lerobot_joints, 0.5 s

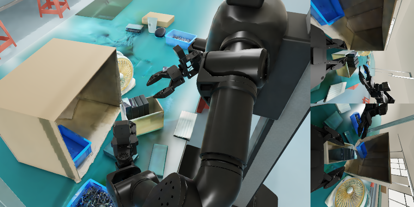R joints -17 -66 70 -135 -43 6 -28, 332 -35 180, 67 61 -42, 67 -74 0, 84. L joints 13 72 -34 -104 44 -28 -24, 351 171 173, 47 -85 -24, -88 -48 0, 30. Camera 7 705 872, 27 -67 -69, -93 -38 0
{"right_j1.pos": -16.6, "right_j2.pos": -65.6, "right_j3.pos": 69.7, "right_j4.pos": -135.4, "right_j5.pos": -42.8, "right_j6.pos": 5.9, "right_j7.pos": -27.6, "right_grip.pos": 91, "left_j1.pos": 13.1, "left_j2.pos": 71.8, "left_j3.pos": -33.7, "left_j4.pos": -104.5, "left_j5.pos": 43.5, "left_j6.pos": -27.6, "left_j7.pos": -23.8, "left_grip.pos": 32}

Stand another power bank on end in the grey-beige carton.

{"right_j1.pos": -23.1, "right_j2.pos": -72.9, "right_j3.pos": 63.4, "right_j4.pos": -140.4, "right_j5.pos": -62.7, "right_j6.pos": 18.5, "right_j7.pos": -30.3, "right_grip.pos": 95, "left_j1.pos": 13.1, "left_j2.pos": 71.8, "left_j3.pos": -33.7, "left_j4.pos": -104.5, "left_j5.pos": 43.5, "left_j6.pos": -27.6, "left_j7.pos": -23.8, "left_grip.pos": 32}
